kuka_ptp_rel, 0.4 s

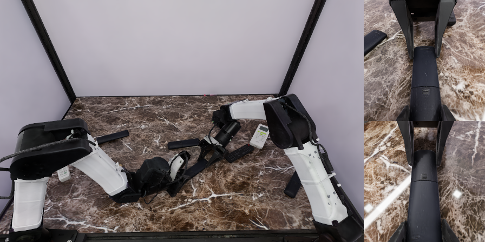R joints 32 143 106 -69 -51 -110, 297 -85 15, -53 61 -59, 75 66 0, 37. L joints -65 118 43 44 -14 -7, 234 -12 19, 56 -66 -50, -76 -65 1, 36. Camera -174 -20 663, 73 3 -68, 4 -100 -1

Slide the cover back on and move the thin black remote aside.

R: PTP_REL {A1 -0.08, A2 0.38, A3 0.86, A4 -0.88, A5 0.39, A6 -0.25}
R: GRIP(0.0)
L: PTP_REL {A1 0.04, A2 -0.08, A3 0.02, A4 -0.05, A5 0.05, A6 0.10}
L: GRIP(25.3)
